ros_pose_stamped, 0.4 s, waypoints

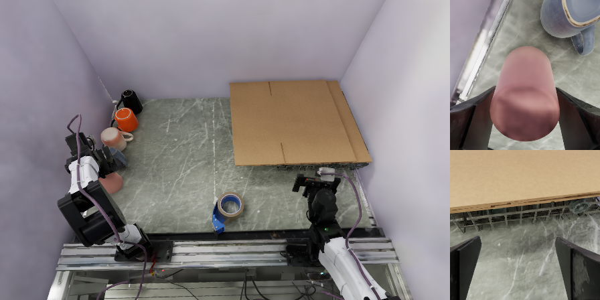R 263 -308 113, 98 -14 -14, -13 -99 5, 92. L 267 495 93, 43 29 -86, 53 -85 -3, 69. Camera -178 9 956, 55 2 -83, 3 -100 0
right_pose: {position: {x: 0.2631, y: -0.3078, z: 0.1129}, orientation: {x: 0.755, y: -0.032, z: 0.652, w: 0.062}}
right_gripper: {position: 0.0918}
left_pose: {position: {x: 0.2673, y: 0.4951, z: 0.0935}, orientation: {x: -0.928, y: -0.260, z: -0.255, w: 0.085}}
left_gripper: {position: 0.0693}

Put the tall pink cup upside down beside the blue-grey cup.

right_pose: {position: {x: 0.2631, y: -0.3078, z: 0.1130}, orientation: {x: 0.755, y: -0.032, z: 0.652, w: 0.062}}
left_pose: {position: {x: 0.2715, y: 0.4946, z: 0.0931}, orientation: {x: -0.930, y: -0.256, z: -0.254, w: 0.075}}
left_gripper: {position: 0.0283}
